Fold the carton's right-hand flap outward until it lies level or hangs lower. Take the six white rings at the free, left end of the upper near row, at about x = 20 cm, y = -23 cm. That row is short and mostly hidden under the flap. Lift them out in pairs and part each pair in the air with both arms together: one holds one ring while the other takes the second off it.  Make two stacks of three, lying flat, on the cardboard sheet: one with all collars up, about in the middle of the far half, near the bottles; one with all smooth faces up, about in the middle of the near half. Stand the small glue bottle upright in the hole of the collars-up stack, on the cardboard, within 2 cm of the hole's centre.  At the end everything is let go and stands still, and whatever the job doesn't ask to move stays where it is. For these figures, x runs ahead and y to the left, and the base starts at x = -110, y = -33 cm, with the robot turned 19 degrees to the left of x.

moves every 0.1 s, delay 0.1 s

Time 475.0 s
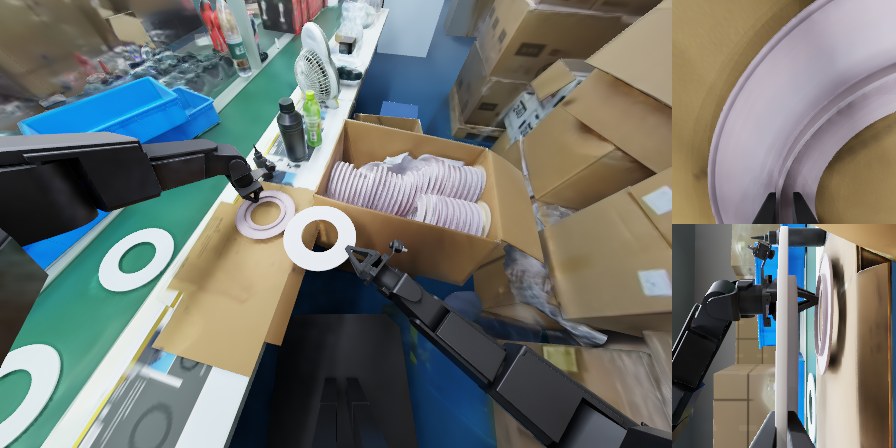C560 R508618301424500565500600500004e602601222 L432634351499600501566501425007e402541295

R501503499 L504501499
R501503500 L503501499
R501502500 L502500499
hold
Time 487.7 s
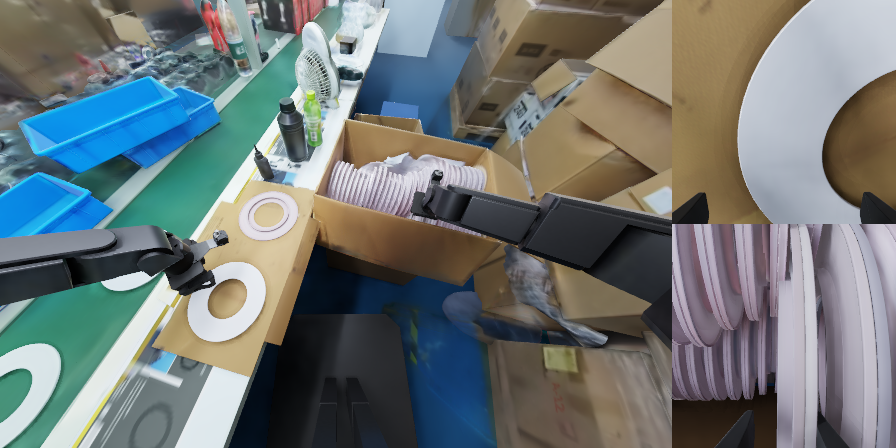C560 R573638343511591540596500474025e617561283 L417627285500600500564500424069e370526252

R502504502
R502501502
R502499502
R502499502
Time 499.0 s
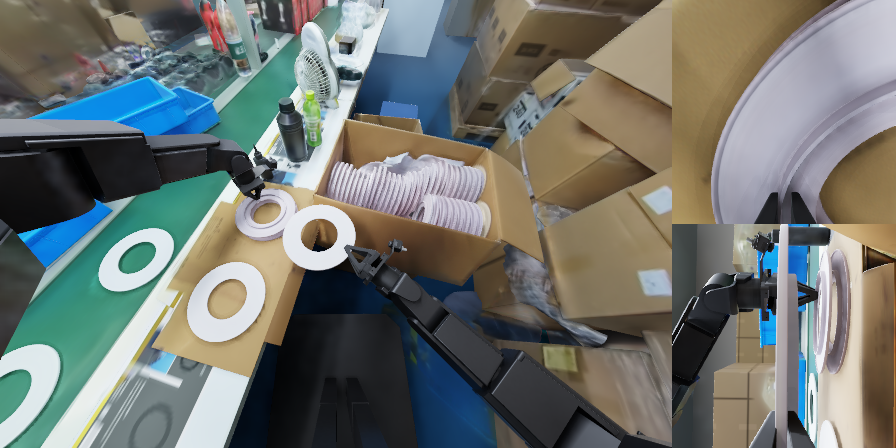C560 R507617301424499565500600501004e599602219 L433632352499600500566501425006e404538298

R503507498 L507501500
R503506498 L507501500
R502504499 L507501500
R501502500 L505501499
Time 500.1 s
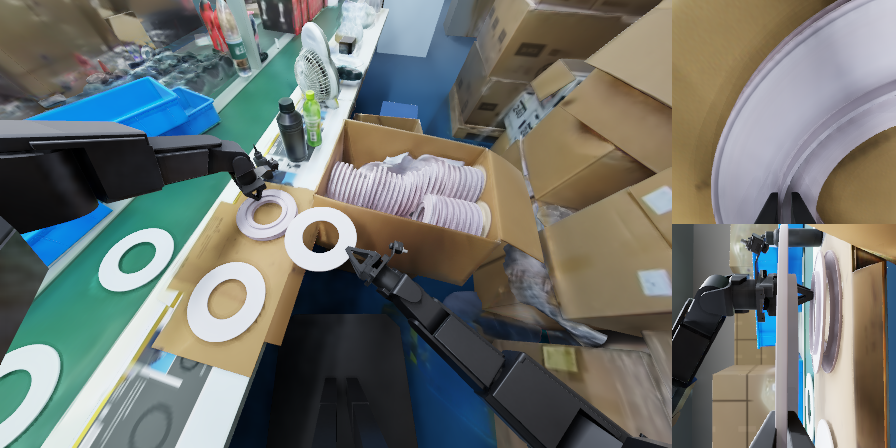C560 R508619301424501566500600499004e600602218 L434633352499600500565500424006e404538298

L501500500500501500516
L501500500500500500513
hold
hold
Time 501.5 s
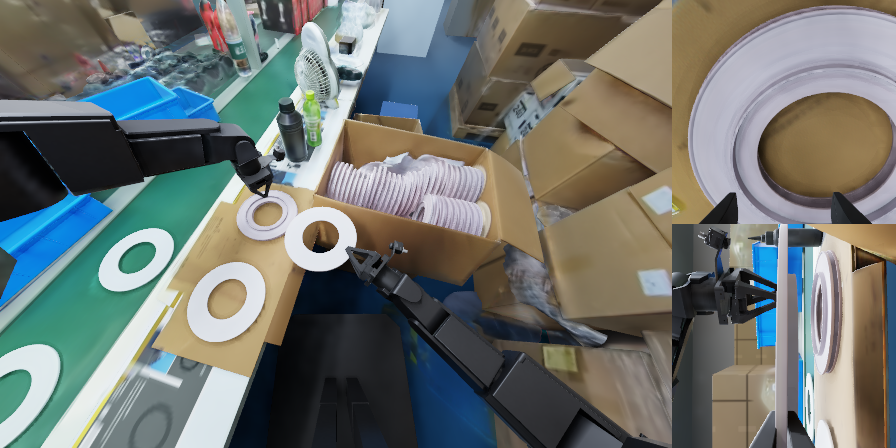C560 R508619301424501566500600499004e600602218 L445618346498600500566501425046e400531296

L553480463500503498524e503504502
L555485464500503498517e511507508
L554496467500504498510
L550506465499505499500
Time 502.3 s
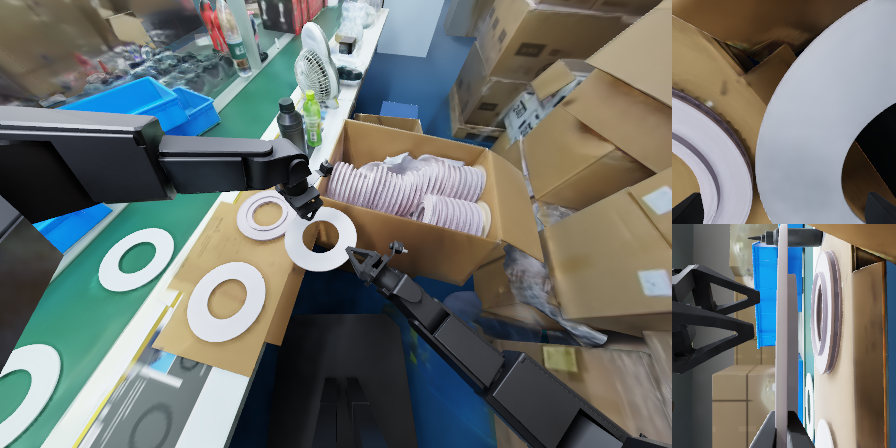C560 R508619301424501566500600499004e600602218 L479613325501600501565500424073e409536302

L497522497e508503504
L493518501499498503500
L495513505
L495513504
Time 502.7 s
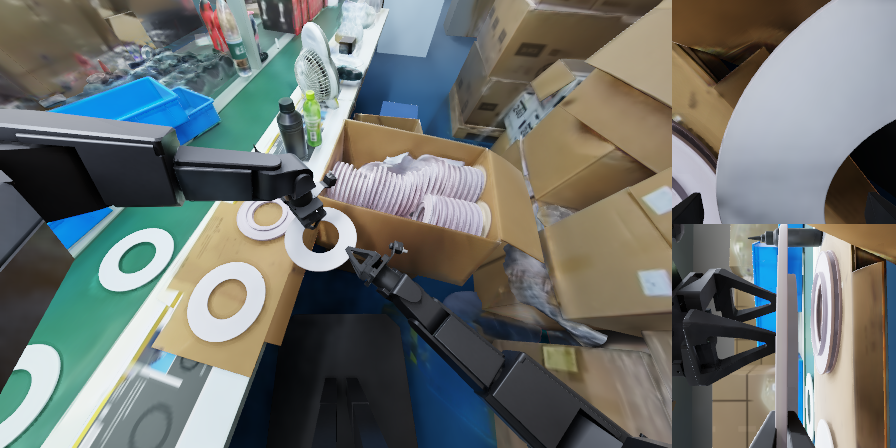C560 R508619301424501566500600499004e600602218 L480619323501600500564499423073e412538303

L496510503
L496506503
L495504504
L495504503
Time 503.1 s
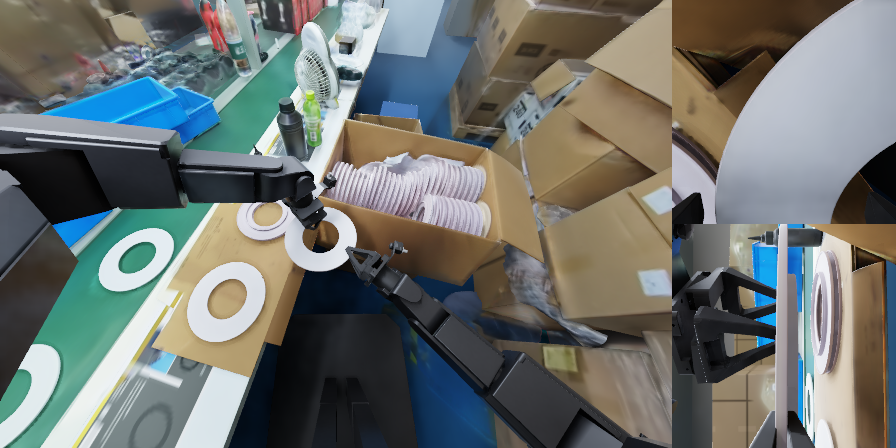C560 R508619301424501566500600499004e600602218 L480621323501600500564499423073e412539303

L495504503501499502460
L495504503501499502460
L497504501500499501460
L498502501499500500460
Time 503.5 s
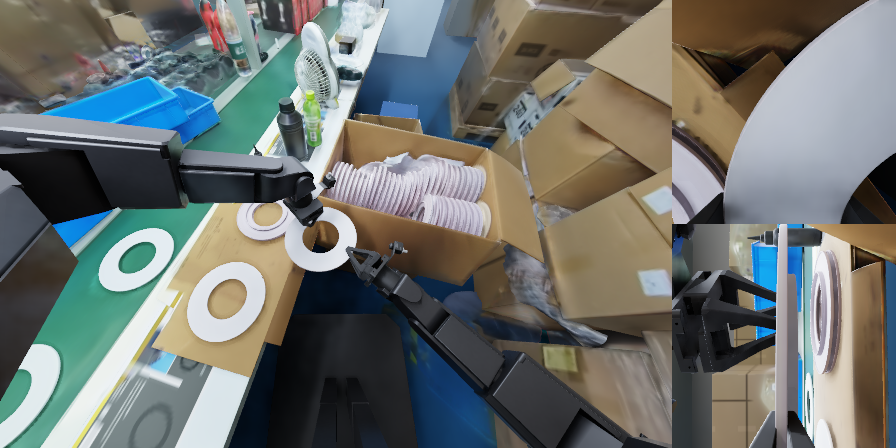C560 R508619301424501565500600499004e600602218 L479621324500600501564500424050e412539303

L498502501500500501460
L497502501500499501460
L498501500
hold
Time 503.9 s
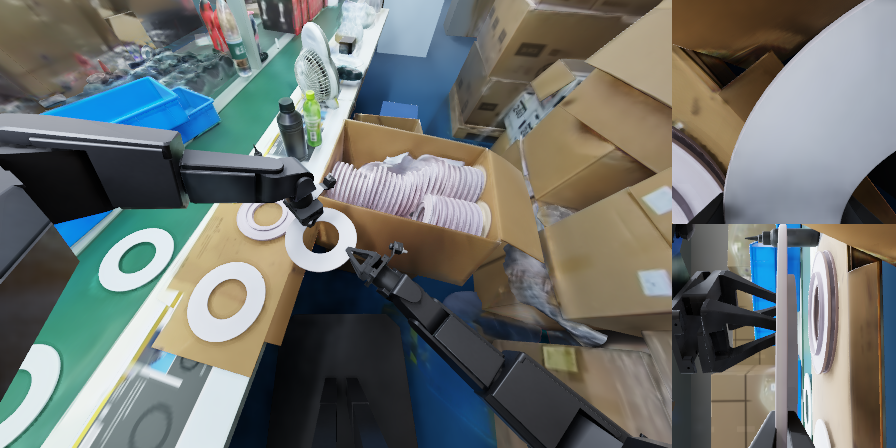C560 R508619301424501566501600499004e600602218 L479622324500600500564500423050e413540303

hold
L499500501
L499500501
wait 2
R499499500500500500523
R499499500500500500523
R499500500500500500517
R500502500
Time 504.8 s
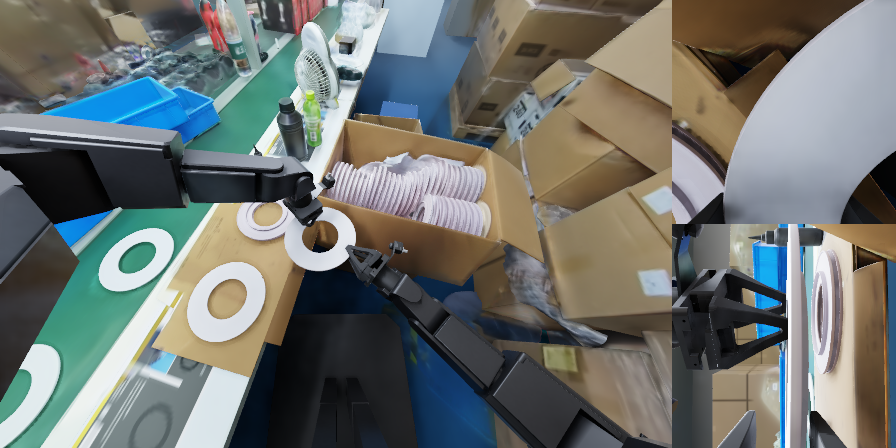C560 R508619301424501565500600499024e600602218 L479622324499600500565501424050e413540303

R500503500
R500503500 L501500498
R500503500
R504500495 L495500500
R508497491 L488500501
R519492483 L467500502
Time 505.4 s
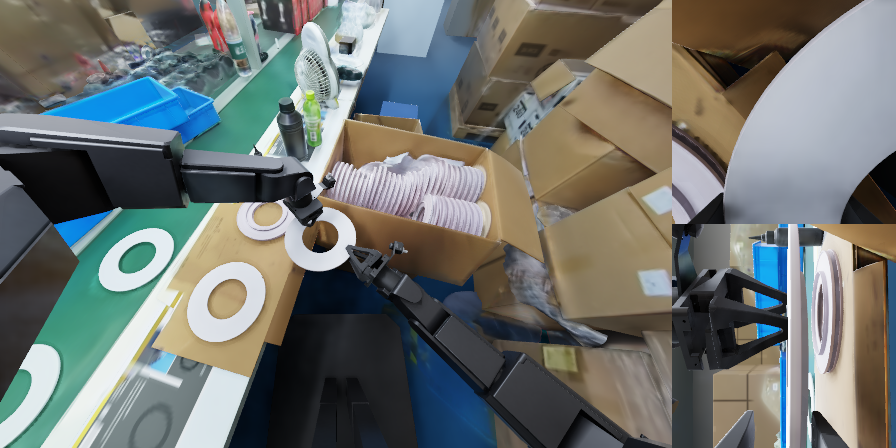C560 R508618300424501565500600499025e601601217 L479622324500600500564500423050e411539302

R528487479 L449501502
R533481491499500495500 L436500490
R533478506498499491500 L435499477
R536468530499499485500 L441501458
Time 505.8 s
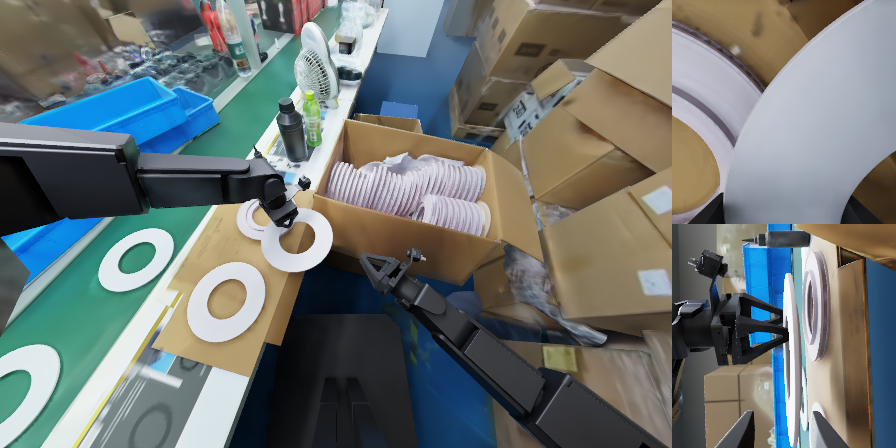C560 R519616295425508565505600494025e610595214 L459623323500600500565501424050e399536293

R538467546498499479500 L446503450e453494448
R539463555501498476500 L452505444e457496445
R538468552499498475500 L454508440
R540481542497498475500 L457506449
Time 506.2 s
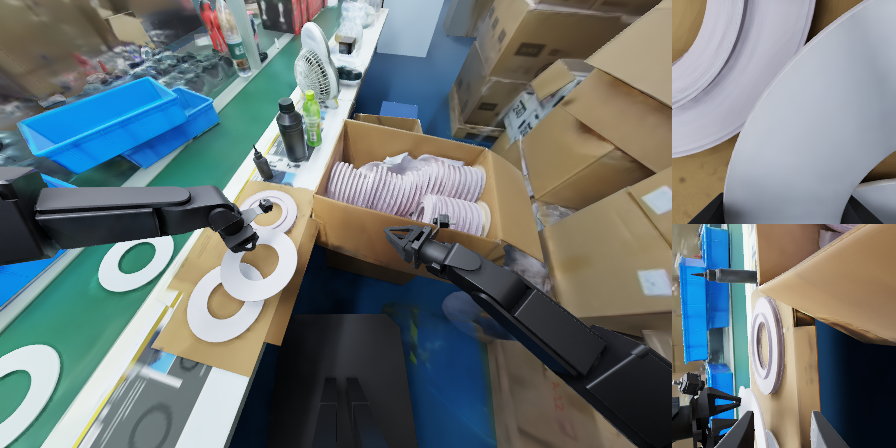C560 R535610311432539562537591484025e623585228 L437625305499600501564502424050e381532274

R541486537498498475500 L459508452
R542496530496499473500 L464513461
R540499528496499472500 L469515469
R539501526495499473500 L479517483
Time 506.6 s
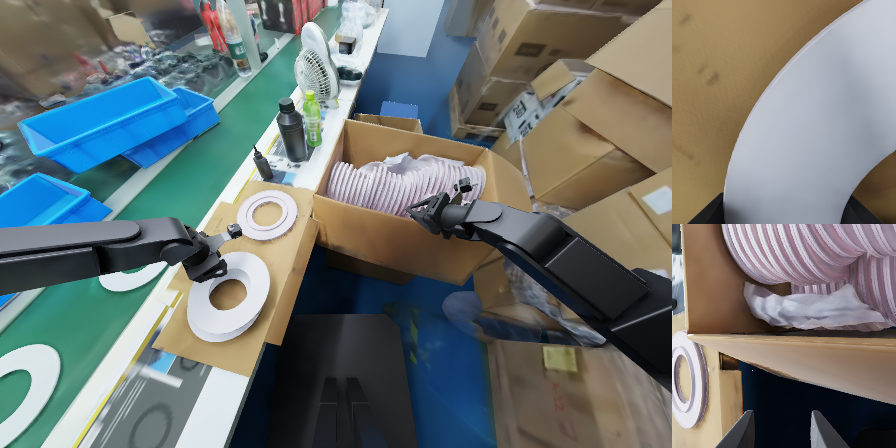C560 R551607323450566556568570479025e630573246 L422628289500600501564501423050e373528259

R540504525494500473500 L482519490
R540507523494500473500 L489516496
R538507522495500473500 L493512498
R533509518495501476500 L497507499
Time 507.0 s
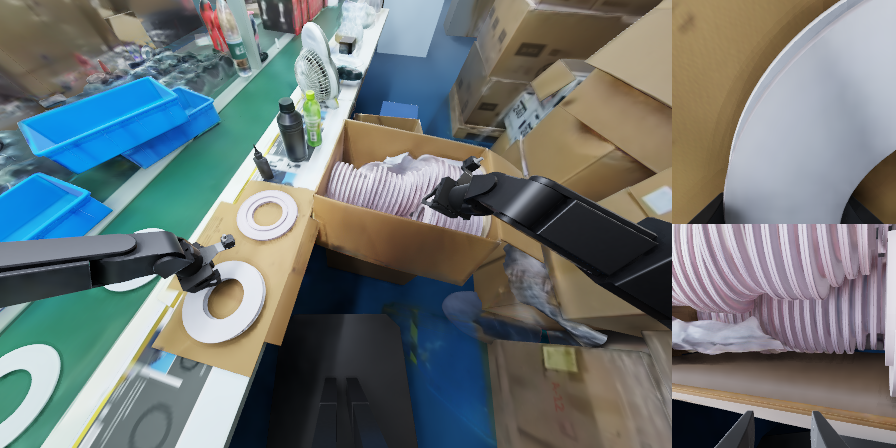C560 R566610332478585548589537475025e631561262 L418634286500600500565500424050e372529257

R527510515495500480500 L499505500
R520519511496500484500 L500504500
R515526510497500486500 L500504499
R506531506497500490500 L500503499500500500521
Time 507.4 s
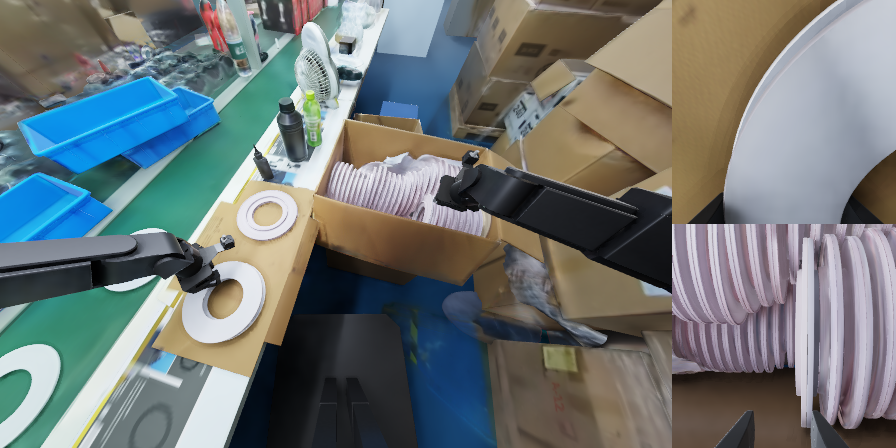C560 R577616336502591542596510473025e629553272 L417634286500600500565500424050e372529257

R503530506499500493500 L500503499500500500521
R503521505500500495500 L500496500500500500519
R503517500499500497500 L500489500500500500505
R500511499 L501478501
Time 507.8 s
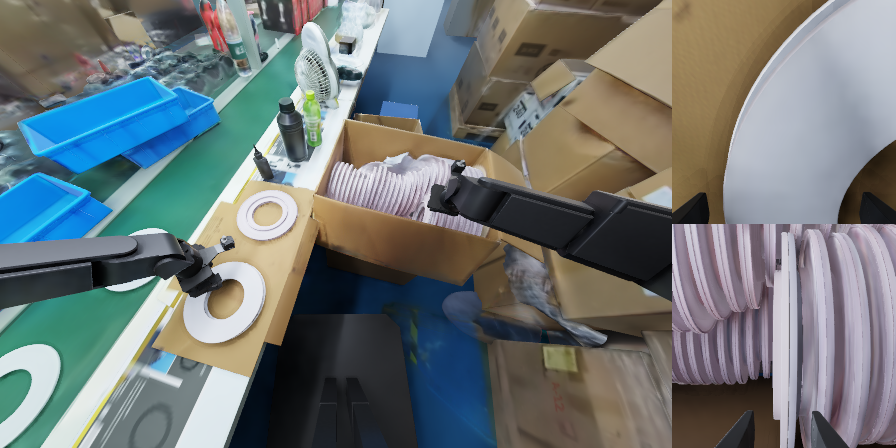C560 R578624338510591541596502473025e625556276 L417634285499600500565500424069e372529256

R499506500 L502468502
R498504501 L500471503
R498503501 L501479503
R498503500 L502488501
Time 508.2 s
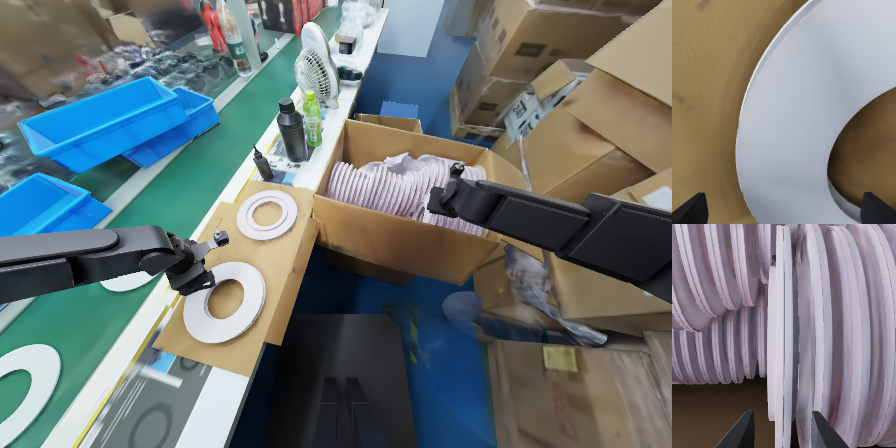C560 R579626337510591540596501473025e625557276 L416627285499600499564500423069e370525253

R498503499 L502492501
R500502500 L500494502
L500494501
L500494502
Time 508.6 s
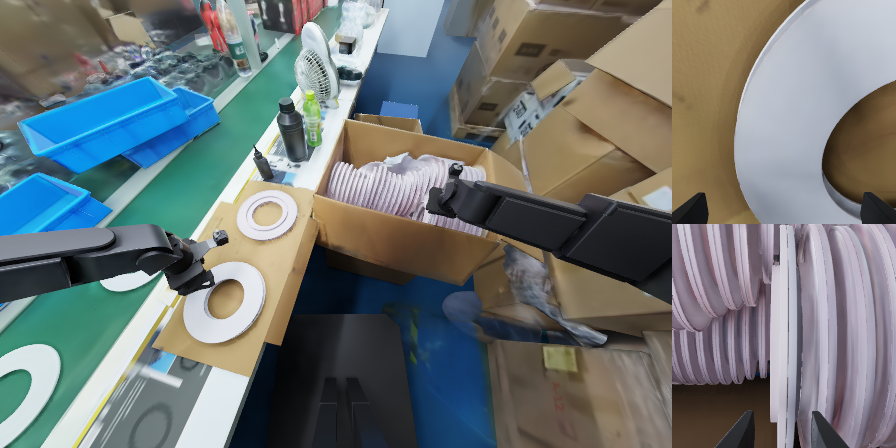C560 R578626337511591540596501473025e625557276 L417626285499600499564500423069e370525252

L500494502
L500495501
L501498500
hold
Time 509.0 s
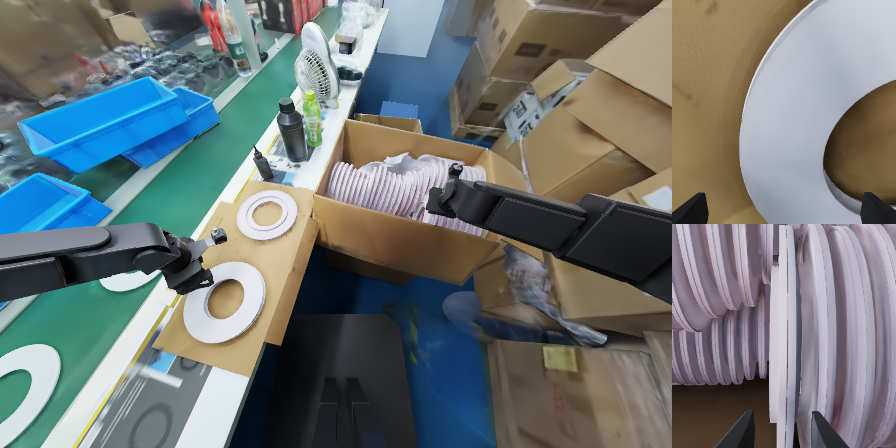C560 R578626337511591540596501473025e625557276 L417624285500600500565500424069e370524251

hold
hold
R500502502
R500503505
R501503505500501500500
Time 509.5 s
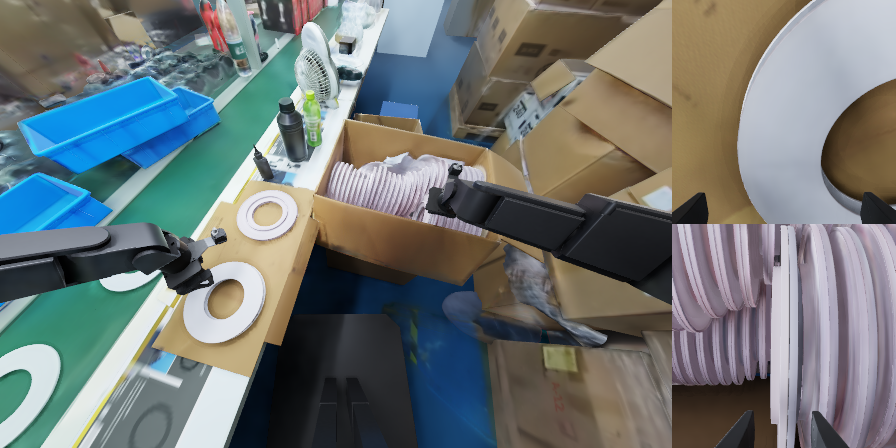C560 R578627338510591540596501473025e625557276 L417624285500600500565500424069e370524251

R502503506
R502503506
R501503507
R501504507
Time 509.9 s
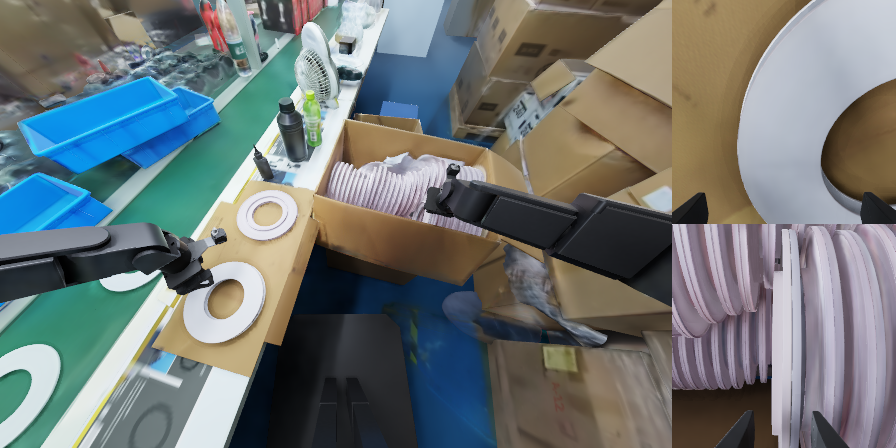C560 R578628339511591540596501473025e623558277 L417624285500600500565500424069e370524251

R501505506500501500500
R502505505
R502505504
R502506503
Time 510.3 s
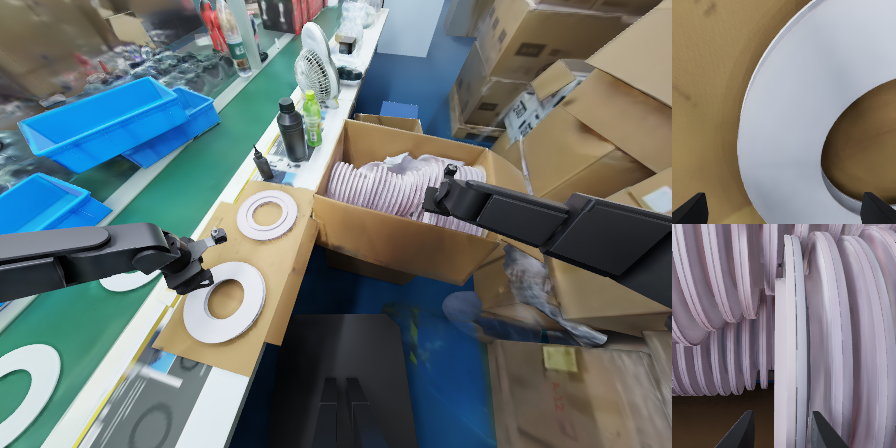C560 R578630341511591540596500473025e622559278 L417624285500600500565500424069e370524251

R502506501
R500507500
R499507501
R498506501
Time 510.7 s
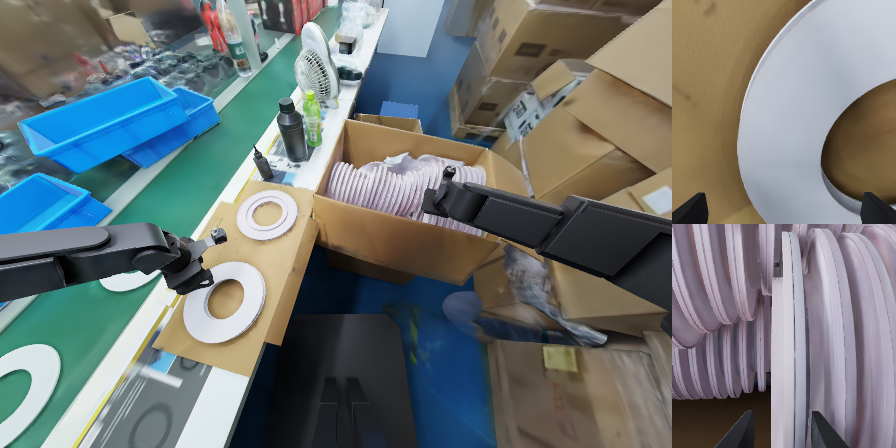C560 R579633342511591540596500473025e622560278 L417624285500600500565500424069e370524251

R499506501
R500506501
R500505501
R500505502
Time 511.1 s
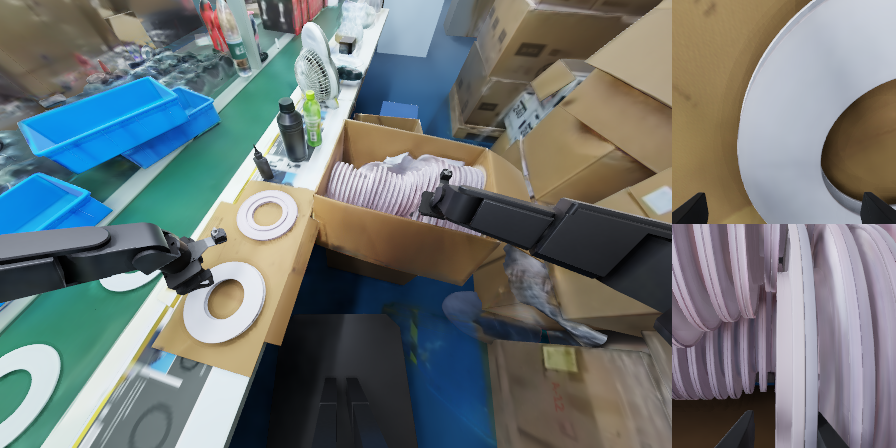C560 R578636341511591539596500473025e620562278 L417624285500600500565500424069e370524251

R499505503
R500504502
hold
R501498502
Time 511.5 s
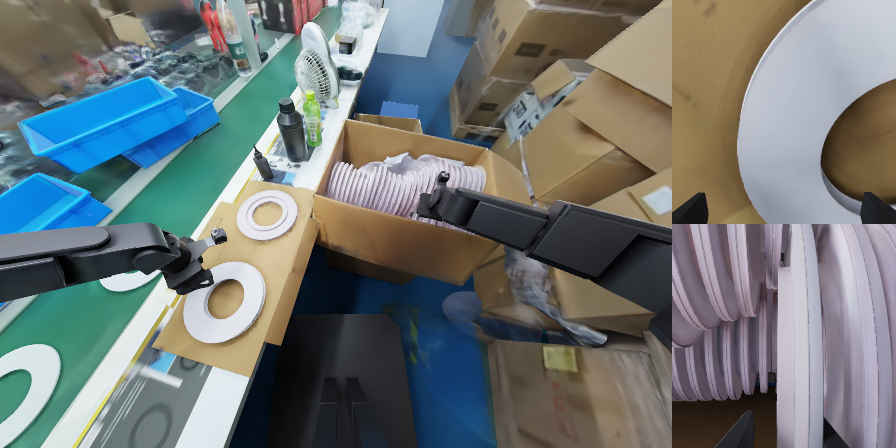C560 R578638342511591539596500473025e620563278 L417624285500600500565500424069e370524251

R501499502
R501498502
hold
hold
R500500500500501500475
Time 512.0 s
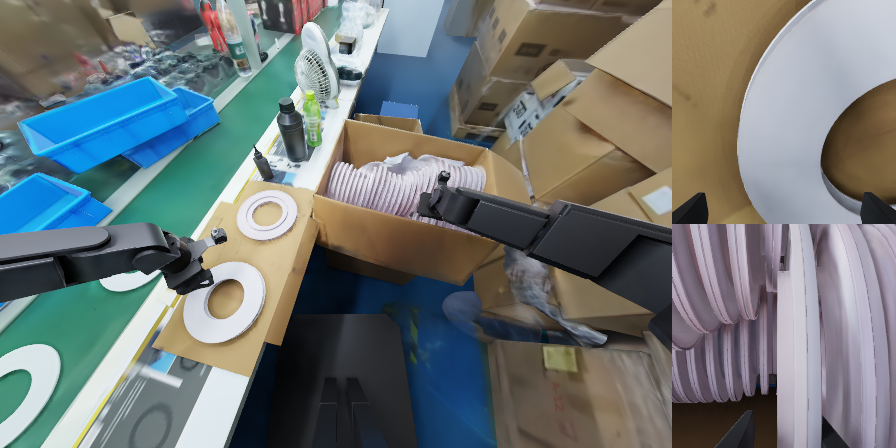C560 R578637342511591540596500472025e620563278 L417624285500600500565500424069e370524251

R500500500500500500475
R499500500500500500489
R499500500500500500493
R499500500500500500493
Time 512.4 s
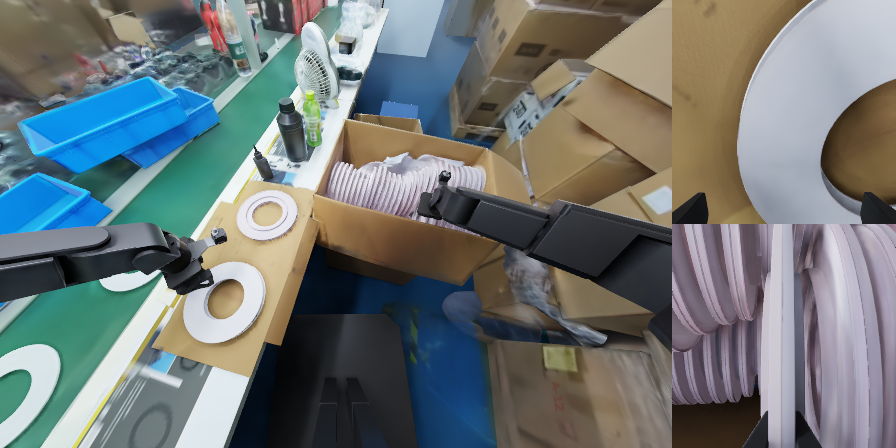C560 R578637342512591539596500472008e620563278 L417624285500600500565500424069e370524251

R499500500500500500493
R499494501 L501498501
R499488502 L501495501
R498475505501499502493 L504489504501501499500
R497461508502499504493 L505484505502500498500
R496448512504499506493 L508477508503499497500
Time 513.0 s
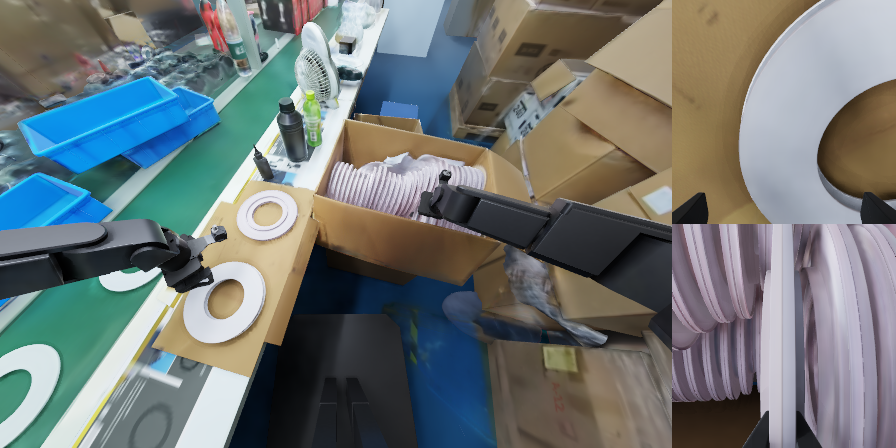C560 R578635342512592538596500471008e620561279 L418621286501600500564500423069e370523251

R495443515505499507493 L511473509503500497500
R498444515506500510493 L516468513505501496500
R500440516507501515493 L520466515505500495500
R501442515509502519493 L523467518505500495495
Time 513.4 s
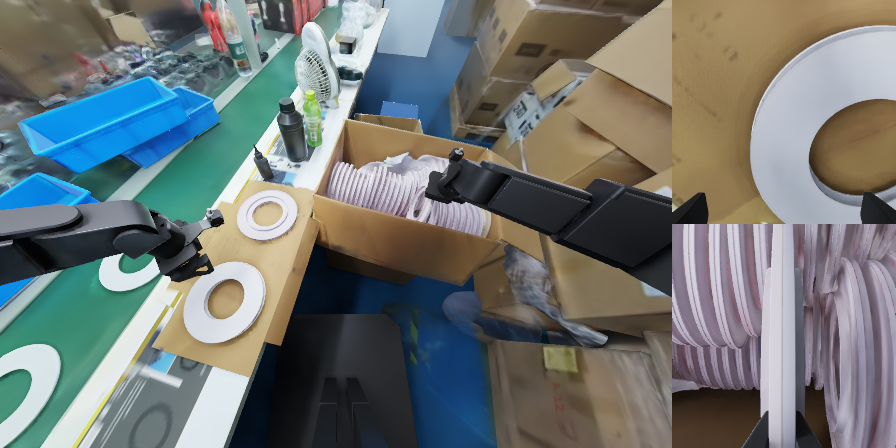C560 R574617345498591541595514473008e625555277 L424610290506600504565499424069e369520248

R499449513510502522493 L526470521506501495495
R495462507509501525493 L530473523505502495487
R488469504509500527493 L535475524504503495491
R491482503508501526493 L536478526505503495487
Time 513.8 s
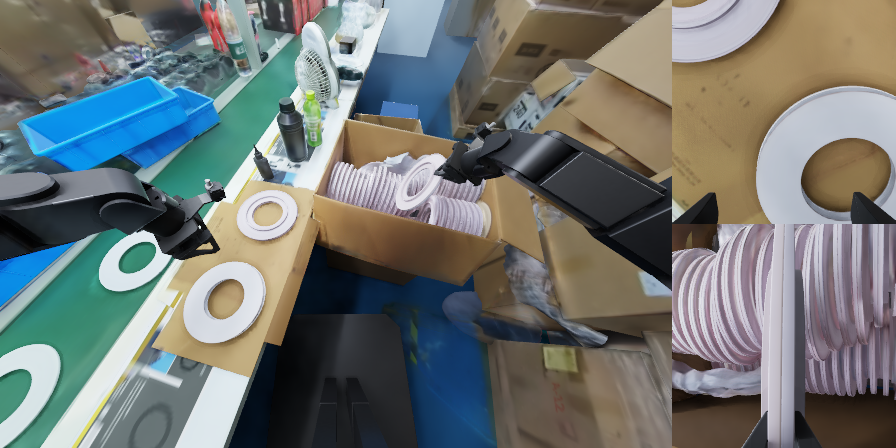C560 R571599350469580551584549476008e631554268 L433598298512599510566499425058e370518250

R495490504508502525493 L536480526505502495492
R489500500506503525493 L535483524504502496488
R480506496506503526493 L535485524504503497492e513511531
R461510488506501528493e477552475 L531489521503502497490e513512528
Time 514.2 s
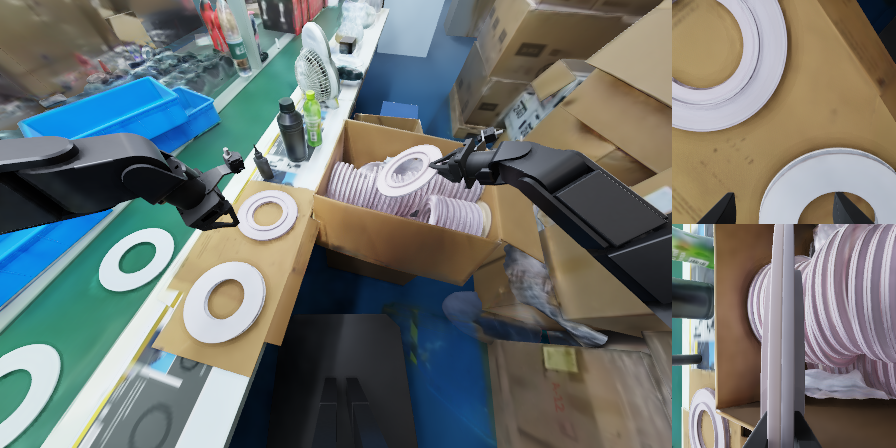C560 R564595351443555561560579484008e631565257 L445590308518597516566501424042e373519261

R453513483505500528493e467558474 L528495520502501496495
R445513478505500526493 L521500516500500498494
R444513475505501523493 L517501517
R444513469504500519493 L514500515500500499495
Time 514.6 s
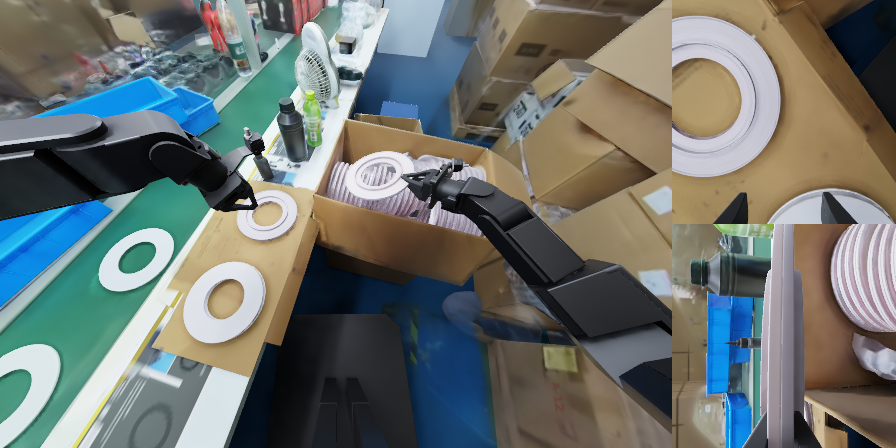C560 R544599344428524565526596493008e619585247 L456586314522596519564500424032e377522270

R443515465503500517493e456541470 L512501513
R442514463503499512493e458534473 L507501511
R439513463501499510493 L506501510501499500500
R441511465501498505493 L504501507
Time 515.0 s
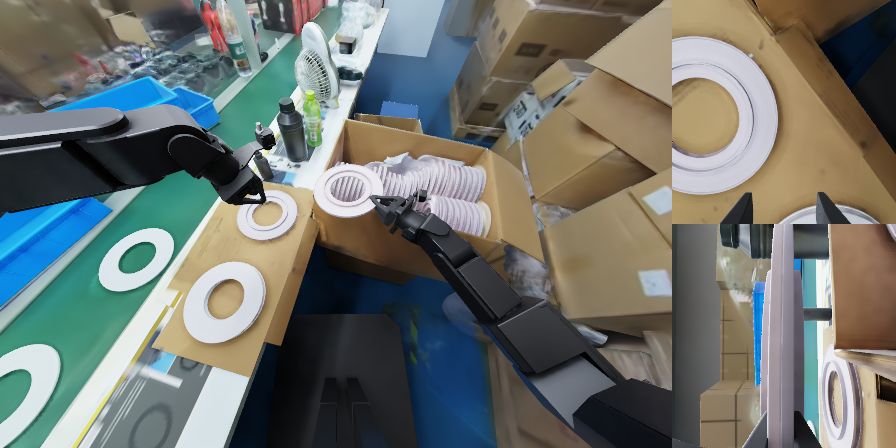C560 R522606331426506567506600497008e603600236 L459586317523596519564500423029e380523274

R441510466501498504493 L502501506
R444510468501498504493 L502501505
R450511472500498503493 L502501505
R463513479 L502501505
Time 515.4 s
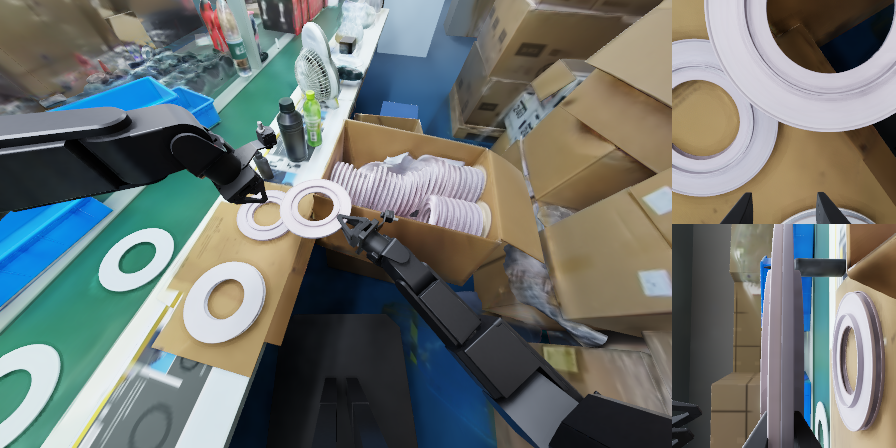C560 R500610319425501566501600500008e590607231 L460586318523595519565500424029e380523275

R470511483 L502501505
R480508489 L501501504
R485504492 L499501502
R493501496
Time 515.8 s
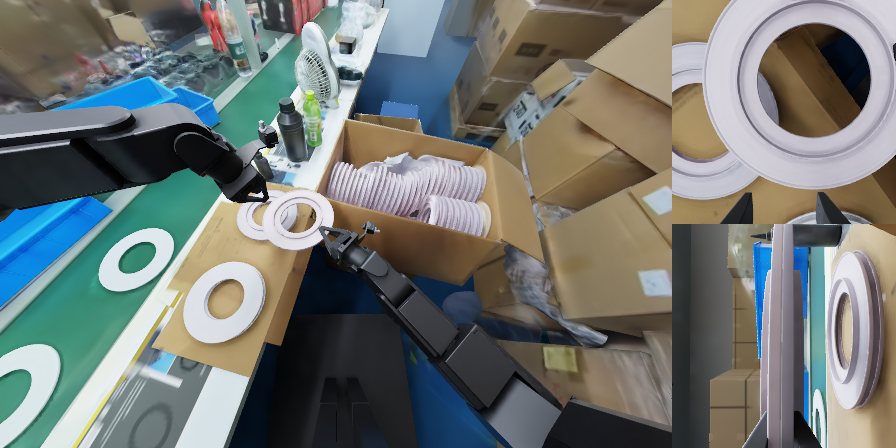C560 R490614313425501566501600499008e583609229 L460586318523595519565500424029e381523275

R497500497
R498500498
R498500498
R498499498
R498500498
R499499499
R499499499
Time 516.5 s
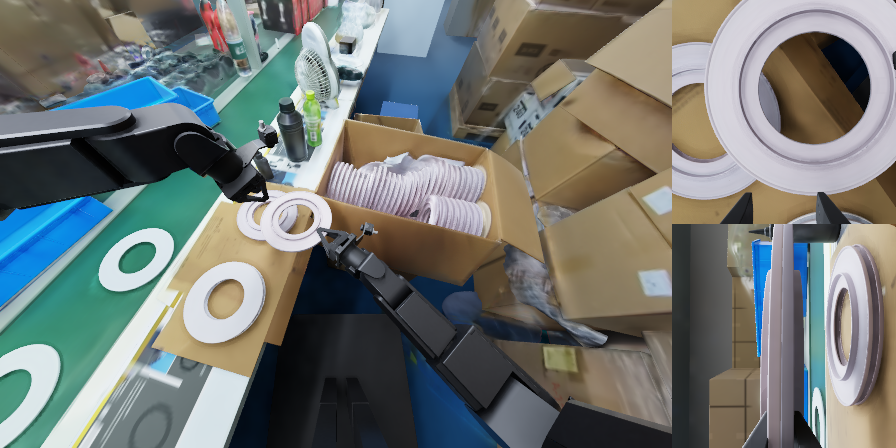C560 R489615312425501566501600499008e582610229 L460586319523595519565500424029e381523276

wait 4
L501503504498500501500
L502505508497500503500
L506512519492501507500
L509519526489501509500
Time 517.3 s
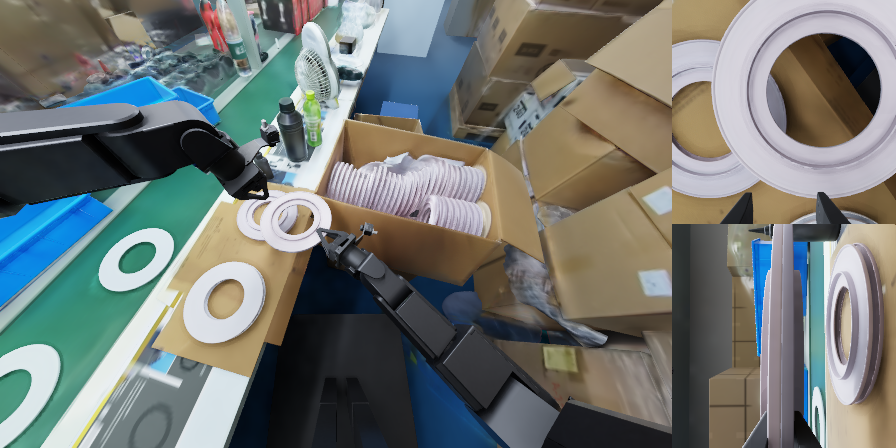C560 R489615312425501566501600499008e582610229 L460587321519597516565500424029e384524279

L509532534488499511500
L506542533486499512500
L502545523490499508500
L499545512495497504500e522512518
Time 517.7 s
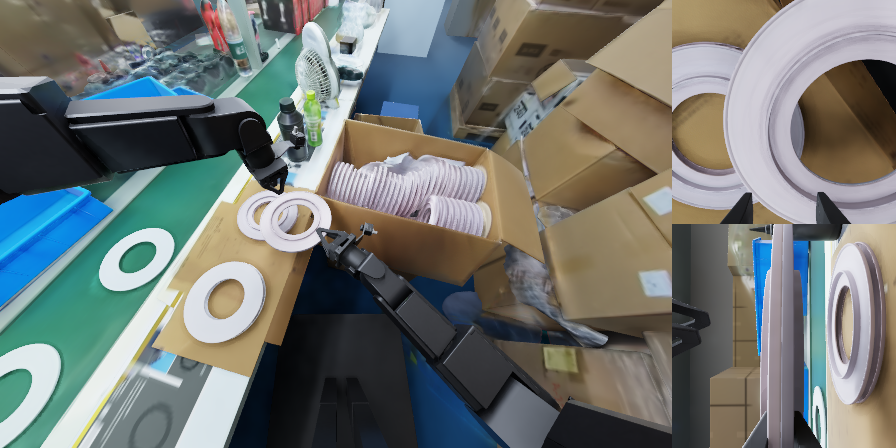C560 R489614312425501566501600499008e582610229 L465598333506600501563497423029e396527293

L494540499496498503500e511510508
L494532496497499503500
L502522496
L502518495
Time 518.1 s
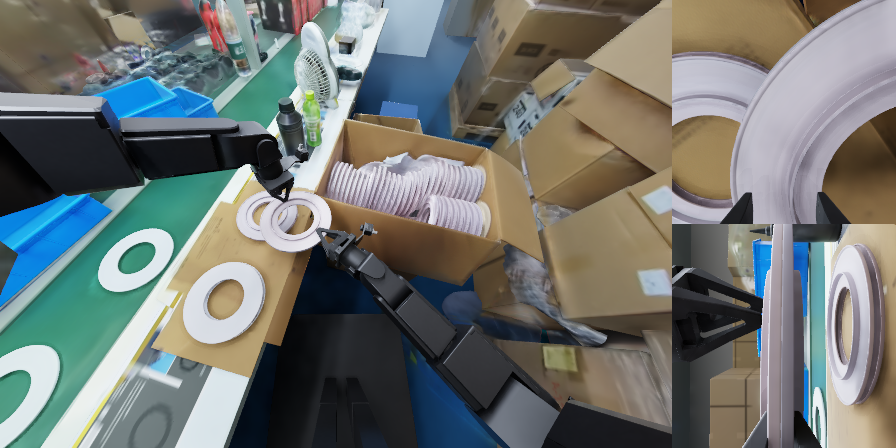C560 R489614312425501566501600499008e582610229 L463611335503600499565497424029e401530297

L501515496
L500514496
L501510496
L501507495
